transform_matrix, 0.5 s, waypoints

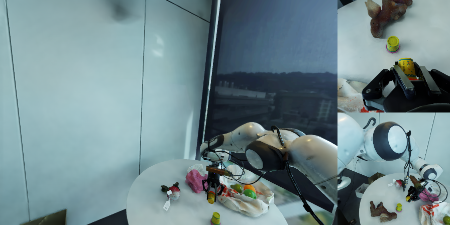R 608 19 77, -41 33 -85, 58 81 3, 42. Camera -5 544 702, 94 -32 -15, -31 -95 8
matrix: -0.698 0.585 -0.414 0.608 0.485 0.811 0.328 0.019 0.527 0.028 -0.849 0.077; gripper: 0.042

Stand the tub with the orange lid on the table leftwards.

matrix: -0.681 0.591 -0.432 0.593 0.505 0.806 0.308 0.019 0.530 -0.008 -0.848 0.091; gripper: 0.002
